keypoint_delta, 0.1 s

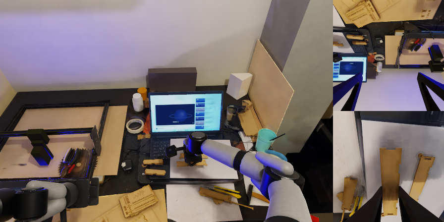R 94 839 525, 1 100 0, -6 0 100, 24. L -256 595 285, -3 84 54, -100 0 -5, 89. Camera 926, -1 70 71, 100 2 0

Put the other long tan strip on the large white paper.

R518521507497500524503500475 L500500500
